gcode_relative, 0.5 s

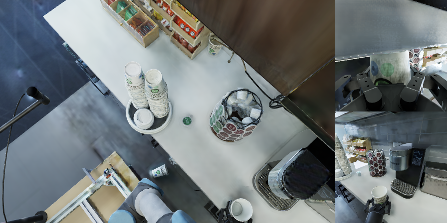R 419 -271 51, 87 50 -1, -50 87 3, 69. Camera 245 -17 1240, 18 22 -96, 75 -66 -1

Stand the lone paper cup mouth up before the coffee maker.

G91 G1 X-0.5 Y-0.6 Z-1.2 A0.0 B-0.2 C0.0 S84.9
